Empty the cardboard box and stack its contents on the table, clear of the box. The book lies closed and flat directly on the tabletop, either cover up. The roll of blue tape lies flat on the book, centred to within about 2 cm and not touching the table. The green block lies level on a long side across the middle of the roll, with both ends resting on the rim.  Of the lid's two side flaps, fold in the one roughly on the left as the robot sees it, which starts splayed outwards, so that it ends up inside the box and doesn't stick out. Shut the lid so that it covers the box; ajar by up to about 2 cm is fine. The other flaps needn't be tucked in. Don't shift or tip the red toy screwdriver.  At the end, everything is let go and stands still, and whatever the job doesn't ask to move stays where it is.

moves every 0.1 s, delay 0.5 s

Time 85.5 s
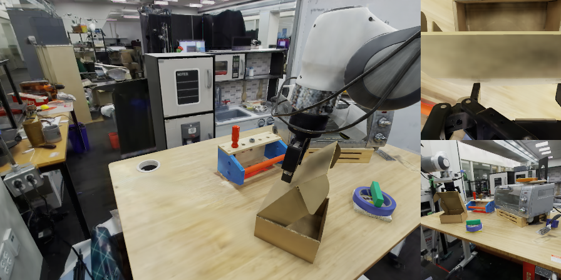C526 R551579361495600504443500418084e644463297

R516521491
R513519494
R510518495
R509517496
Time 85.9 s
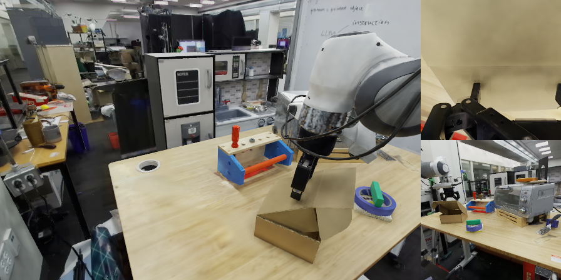C526 R557589356496600503443500418084e644463297

R508514497
R507512499
R507511499
R507511500
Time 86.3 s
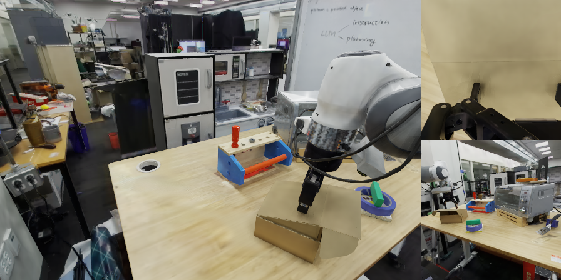C526 R560596353496600503443500418084e644463297

R507511500
R507509500
R507506500
R506504501
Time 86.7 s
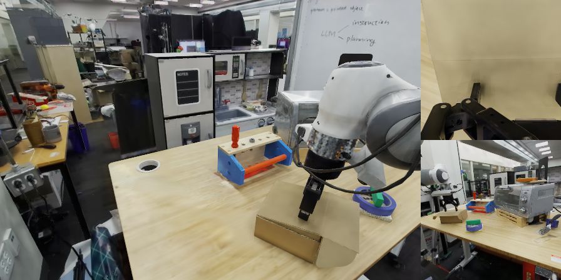C526 R561600352495600502443499418084e642464299

R506502501
R506501501
R506501501
R506501501
